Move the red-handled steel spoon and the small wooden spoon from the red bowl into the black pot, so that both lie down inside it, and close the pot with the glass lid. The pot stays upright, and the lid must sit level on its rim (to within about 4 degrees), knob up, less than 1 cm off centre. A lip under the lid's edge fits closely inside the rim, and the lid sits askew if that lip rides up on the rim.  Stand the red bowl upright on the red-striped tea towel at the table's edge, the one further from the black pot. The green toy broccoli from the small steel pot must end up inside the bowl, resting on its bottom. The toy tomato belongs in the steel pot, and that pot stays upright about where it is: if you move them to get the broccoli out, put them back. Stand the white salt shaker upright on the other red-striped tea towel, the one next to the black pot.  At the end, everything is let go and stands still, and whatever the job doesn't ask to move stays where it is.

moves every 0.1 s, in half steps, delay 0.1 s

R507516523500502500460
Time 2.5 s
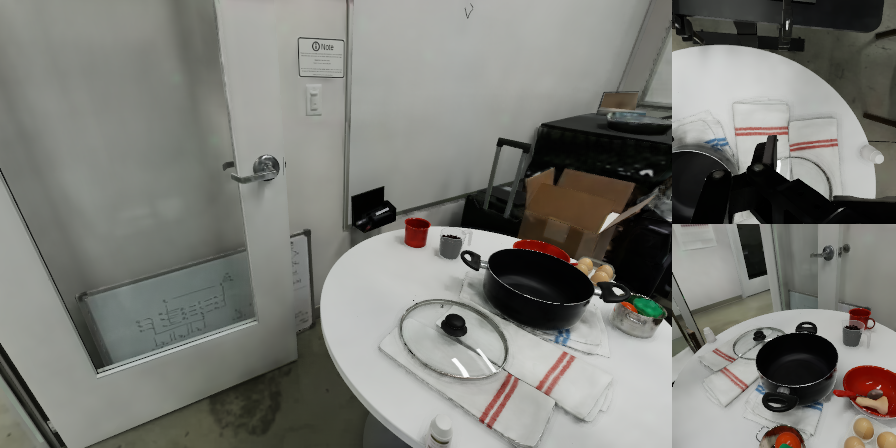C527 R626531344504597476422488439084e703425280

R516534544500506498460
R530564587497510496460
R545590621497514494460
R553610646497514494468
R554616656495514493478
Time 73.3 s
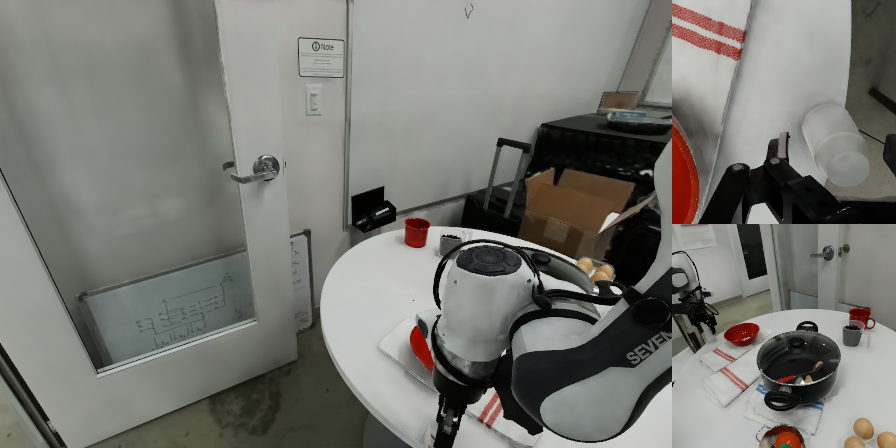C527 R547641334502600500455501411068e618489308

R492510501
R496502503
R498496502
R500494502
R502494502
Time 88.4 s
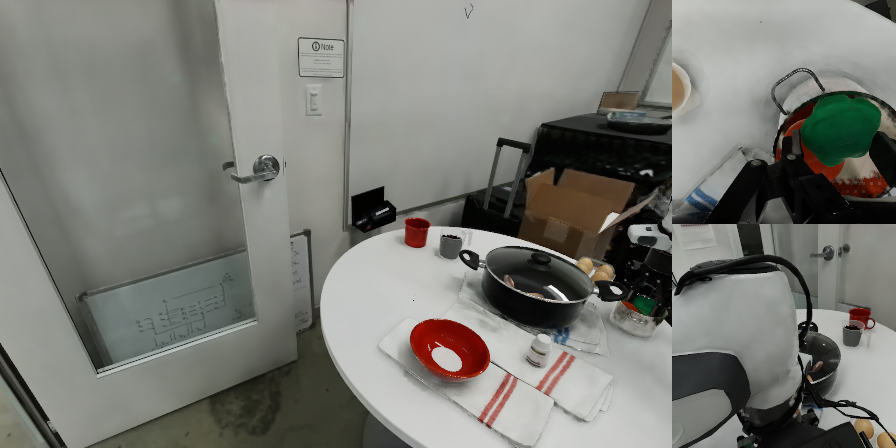C527 R690637408500600500519500402051e700473364

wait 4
R497484494
R493470493
R493436491
R495404493
R495356491
R494322485
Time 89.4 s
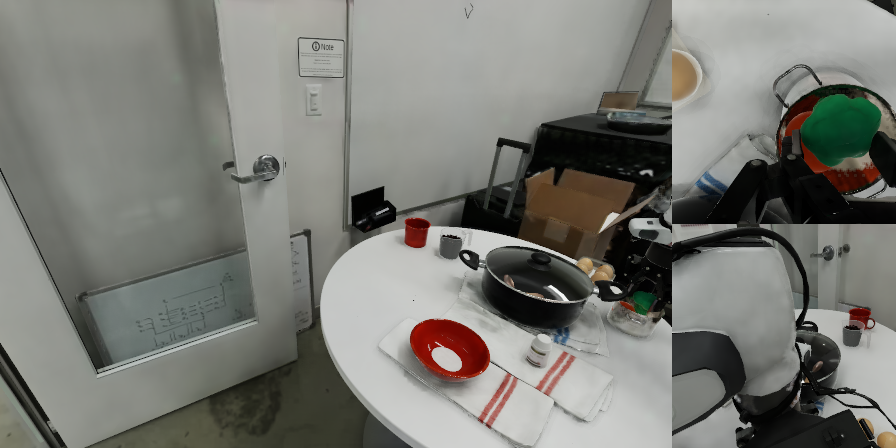C527 R688632409499600501519502402051e700468361

R449338467494500497490
R406368449490498497490
R361420433488498498490
R334460428488502498490
R327486431490504497490
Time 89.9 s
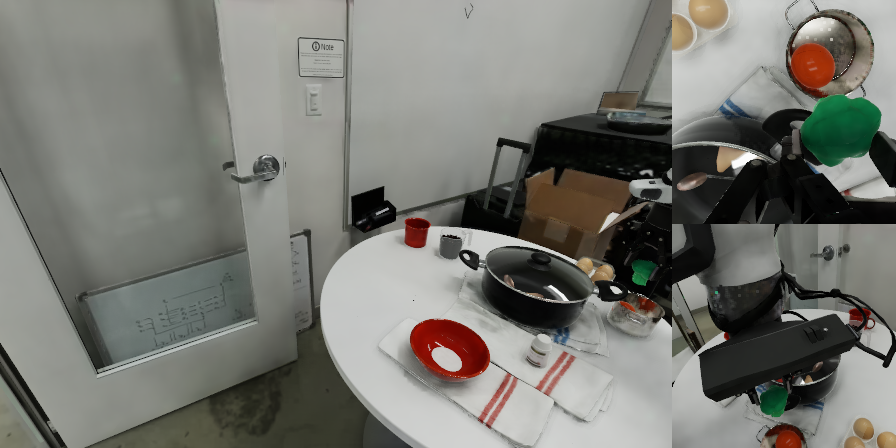C527 R673609406497600500522501402051e698451350

R326496440490506497490
R331498445490506497490
R332498453490508497490
R331500461492508497490
R328504466491508495490
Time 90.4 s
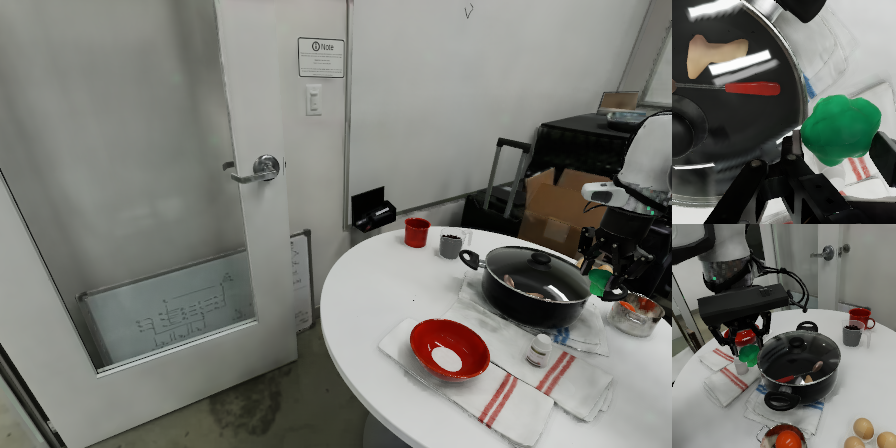C527 R638607394494600495523497403051e682450348

R326508466491508495490
R322512466490508497490
R322512466490506497490
R322514468490506497490
R320516469492508497490
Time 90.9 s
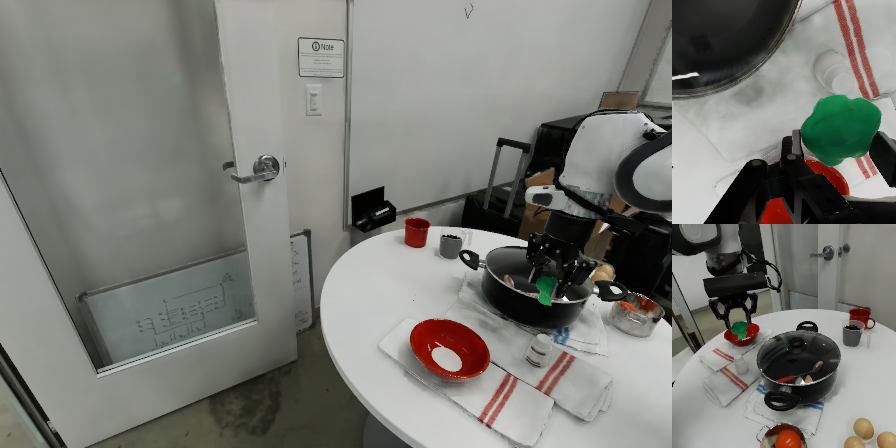C527 R605607385492599491523493403051e668455347

R318516469491508495490
R318526467491508495490
R318534469491506495490
R349572477491506495490
R379608485493508495490
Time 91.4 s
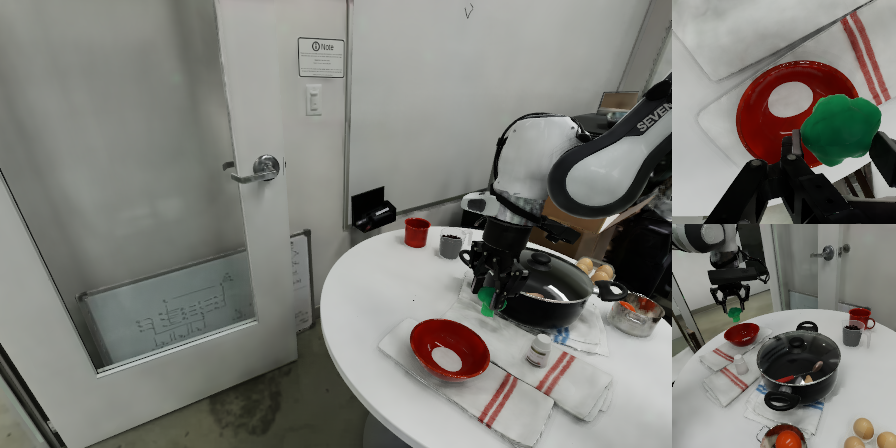C527 R571608377490599487524489403051e654465346

R427642498495508495490
R465664509497508492490
R486652516501508492490
R491632519503506494490
R489600520505504495490
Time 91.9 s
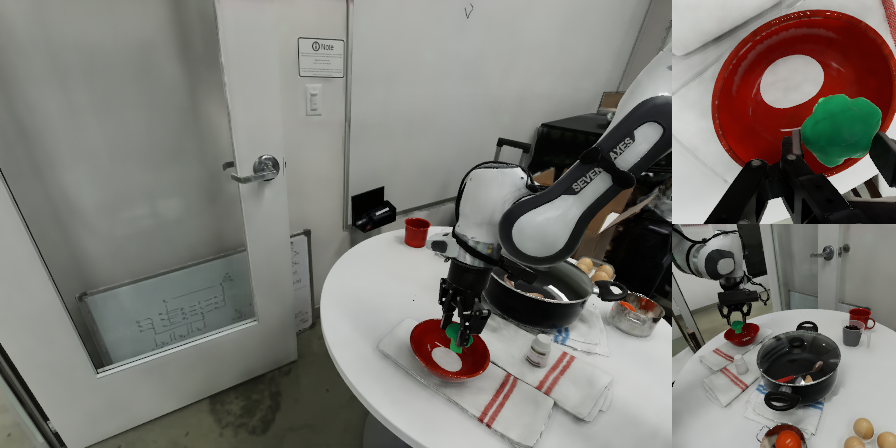C527 R561630373491598482521484404051e643485349

R486576518508502497490
R486548518508500497490
R490530516508498497490
R494518515508498497490
R498512512507498495490
